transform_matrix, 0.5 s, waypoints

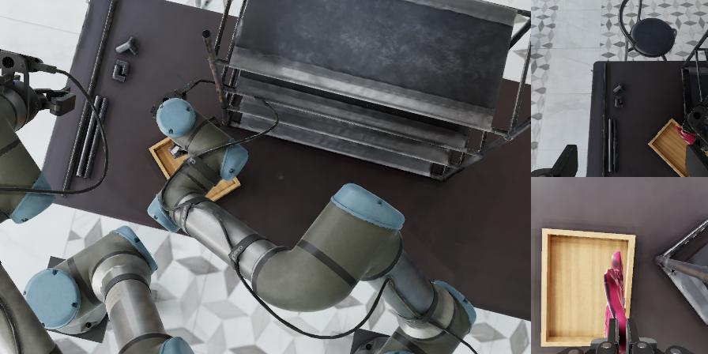R 412 170 178, 7 -6 -100, 75 -66 9, 9. L 371 410 617, 48 1 -88, 0 -100 -1, 88. Camera 91 -62 1993, 15 3 -99, 23 -97 0
right matrix: 0.661 0.747 0.073 0.412 0.751 -0.658 -0.057 0.170 0.006 0.092 -0.996 0.178; gripper: 0.009
left matrix: 0.876 0.000 0.483 0.371 -0.003 -1.000 0.006 0.410 0.483 -0.007 -0.876 0.617; gripper: 0.088

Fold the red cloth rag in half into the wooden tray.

right matrix: 0.654 0.755 0.054 0.409 0.756 -0.653 -0.045 0.174 0.001 0.070 -0.998 0.145; gripper: 0.000
